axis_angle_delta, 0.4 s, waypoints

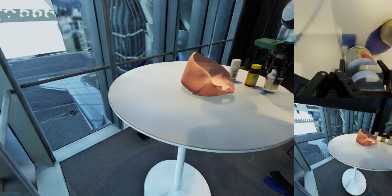R 486 -249 57, 0 1 -100, 77 -63 -1, 56. Camera 275 557 328, 74 -45 -50, -53 -85 -3

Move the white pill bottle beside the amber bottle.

position: 0.5 -0.7 -0.8; rotation: -0.72 -0.69 0.00 0.5; gripper: 8.6
